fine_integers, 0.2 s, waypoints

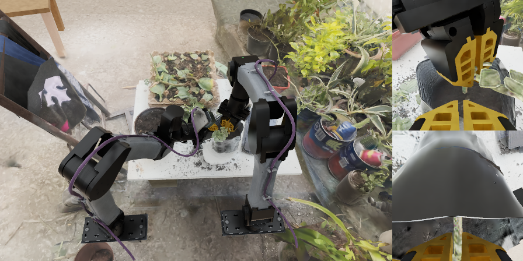R 303 -169 124, -34 18 -92, -60 -80 7, 3. L 300 -119 132, 26 -92 -30, -96 -27 0, 0. Camera -106 -27 850, 49 -3 -87, -5 -100 1
30328,-16943,12441,-28596,9754,5990,349,29997,-11935,13176,16598,-12517,12170,0

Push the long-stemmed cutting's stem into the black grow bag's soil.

30550,-17066,11267,-28348,9659,6673,192,29903,-11893,12892,16763,-12497,11961,0
